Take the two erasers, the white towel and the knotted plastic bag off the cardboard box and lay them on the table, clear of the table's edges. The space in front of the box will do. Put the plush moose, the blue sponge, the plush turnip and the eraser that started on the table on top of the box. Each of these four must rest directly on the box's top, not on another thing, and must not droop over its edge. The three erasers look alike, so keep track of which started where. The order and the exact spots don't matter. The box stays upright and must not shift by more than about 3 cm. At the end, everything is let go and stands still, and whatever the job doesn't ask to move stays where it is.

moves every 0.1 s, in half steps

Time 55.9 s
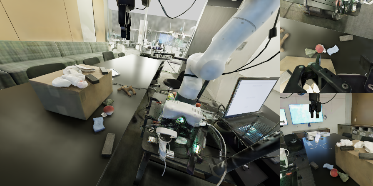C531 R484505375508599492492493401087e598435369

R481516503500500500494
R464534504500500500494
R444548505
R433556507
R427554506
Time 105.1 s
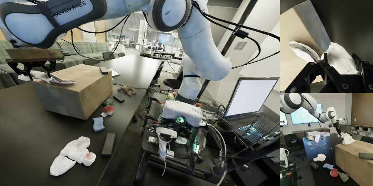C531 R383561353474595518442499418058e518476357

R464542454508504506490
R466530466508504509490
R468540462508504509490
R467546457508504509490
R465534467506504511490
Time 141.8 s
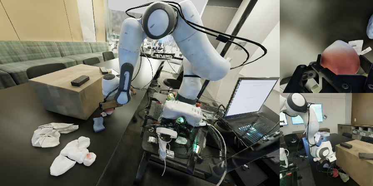C531 R453641391491598517411500454079e514481366

R500500500500500500460
R500502500502500499460
R500502500502500499460
R500502500502500499460
hold
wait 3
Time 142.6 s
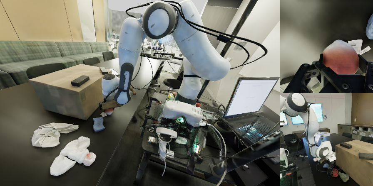C531 R454641391491598517411500454075e514480366

R513456503
R524408504
R545368504
R566340505
R561372501
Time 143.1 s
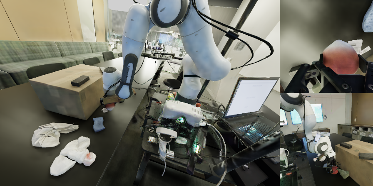C531 R457627392491598519411501455075e521469364

R571372501
R576370504
R574354511
R570338512
R550326510
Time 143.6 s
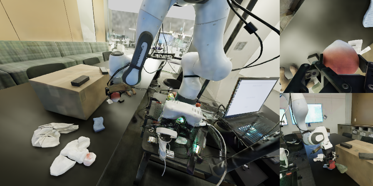C531 R467604395492598519411502455075e540451366

R530322508
R498324507
R471330509
R443350513
R422366518
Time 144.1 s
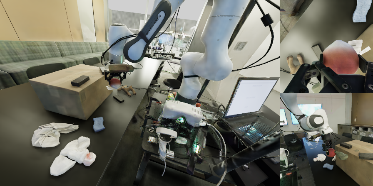C531 R465574395492598516411500455075e562439374

R407390523503492503490
R399408522504488502490
R393424519504482502490
R390434518504480502490
R389444520506480501490
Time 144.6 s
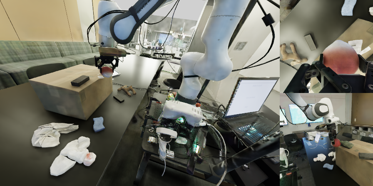C531 R450557396489598514415498447075e563438374

R389452522506480501490
R411468522506486501490
R410472526506486501490
R405472527504484499490
R421476527504488499490
